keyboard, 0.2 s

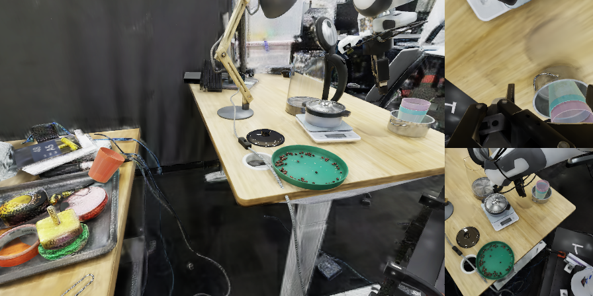R 488 204 729, 30 95 -12, 39 0 92, 80. Camera 350, 0 49 87, 100 1 0

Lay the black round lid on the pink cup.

> a53 f3 s4 q2 x2
